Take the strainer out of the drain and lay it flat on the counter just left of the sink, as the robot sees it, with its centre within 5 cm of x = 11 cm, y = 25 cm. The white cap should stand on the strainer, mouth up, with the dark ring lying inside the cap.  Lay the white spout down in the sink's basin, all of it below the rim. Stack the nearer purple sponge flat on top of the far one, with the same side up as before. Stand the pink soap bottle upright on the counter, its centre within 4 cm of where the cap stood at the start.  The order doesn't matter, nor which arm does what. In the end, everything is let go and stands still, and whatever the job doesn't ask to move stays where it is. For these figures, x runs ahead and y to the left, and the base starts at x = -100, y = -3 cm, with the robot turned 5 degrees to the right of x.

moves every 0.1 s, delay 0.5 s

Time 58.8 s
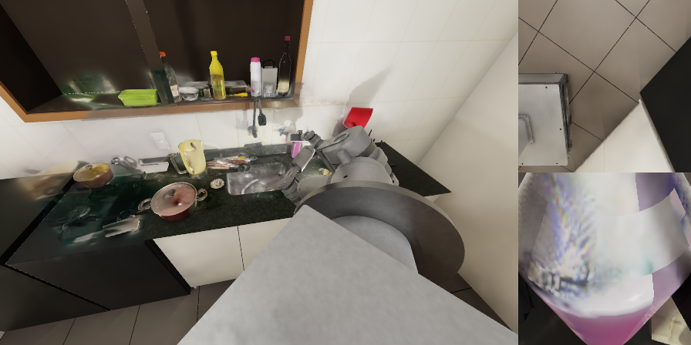C542 R568663524499557582600500501052e533647394 L321645216498600499428500570096e370629234 E452541

R503498448500519500500
R496500446500521500500
R494501446500522500500e449488450
R493501445500523501500e451481450
R493501446500523500500
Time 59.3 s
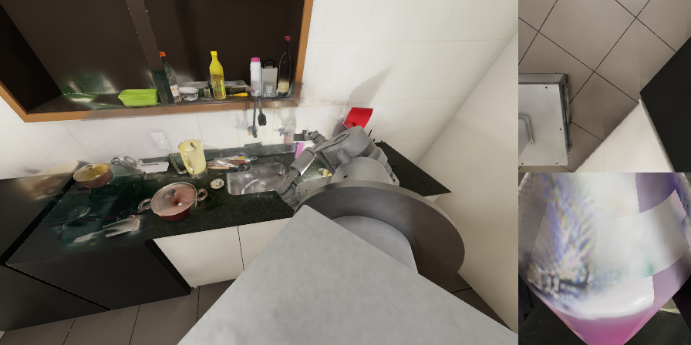C542 R573657510505557582600500493052e528648386 L321645216498600499428500570096e370629234 E452541

R493501446500522500500
R497499446501521499500e549543465
R500500457501518497500
R497502467500516499500
R496507480499509501500
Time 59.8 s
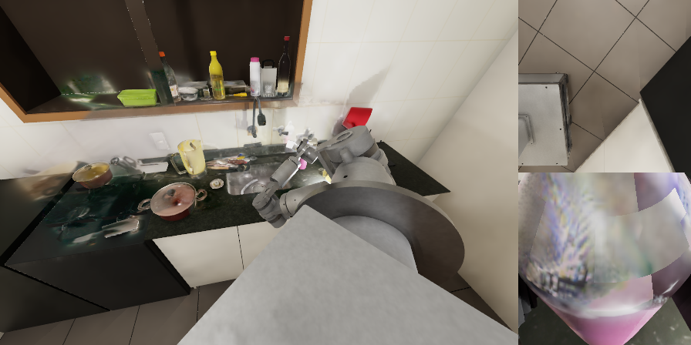C542 R573657480539558572588500452052e505645363 L321645215498600499428500569096e370629234 E452541

R497509491e506508493
R500510496e514512495
R501510499
R500506499
hold
